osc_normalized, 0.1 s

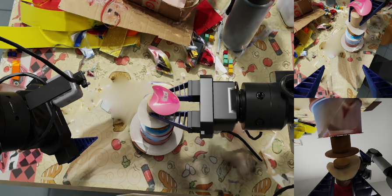R 346 2 166, -2 99 -17, -99 0 12, 32. L 315 132 175, 32 -56 -77, -87 -49 0, 87. Camera 136 5 835, 32 2 -95, 6 -100 0

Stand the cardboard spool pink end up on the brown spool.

[-0.003, 0.002, -0.012, 0.000, 0.000, 0.000, 0.67, 0.000, 0.000, 0.000, 0.000, 0.000, 0.000, -0.70]
